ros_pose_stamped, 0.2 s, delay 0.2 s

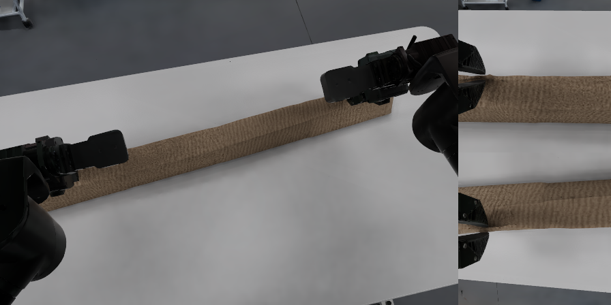R 662 -258 78, 47 6 -88, 88 8 47, 9. L 596 300 82, 47 5 -88, -88 -8 -47, 9. Camera 229 72 744, 45 -9 -89, -19 -98 0
right_pose: {position: {x: 0.6617, y: -0.2578, z: 0.0781}, orientation: {x: 0.651, y: 0.719, z: 0.182, w: 0.158}}
right_gripper: {position: 0.0090}
left_pose: {position: {x: 0.5956, y: 0.3000, z: 0.0823}, orientation: {x: -0.717, y: 0.653, z: -0.164, w: 0.181}}
left_gripper: {position: 0.0089}

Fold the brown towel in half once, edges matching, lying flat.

right_pose: {position: {x: 0.6739, y: -0.2580, z: 0.0569}, orientation: {x: 0.649, y: 0.720, z: 0.183, w: 0.162}}
right_gripper: {position: 0.0000}
left_pose: {position: {x: 0.6057, y: 0.2999, z: 0.0571}, orientation: {x: -0.717, y: 0.652, z: -0.166, w: 0.182}}
left_gripper: {position: 0.0000}
